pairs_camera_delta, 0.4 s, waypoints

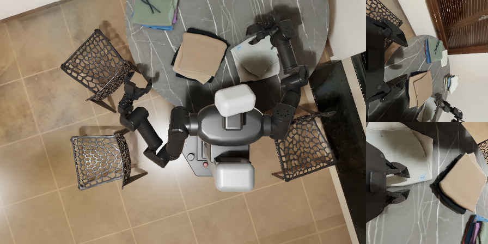R 394 -501 1937, -36 11 93, -32 -95 -1, 39. L -222 -265 1796, 34 -76 55, 92 39 -2, 92. Camera 2004, -2 2 -100

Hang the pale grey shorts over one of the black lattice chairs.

R: position x=-8 y=-2 z=+20 rotation rx=+0.1 ry=+0.0 rz=-0.2 grip=-2
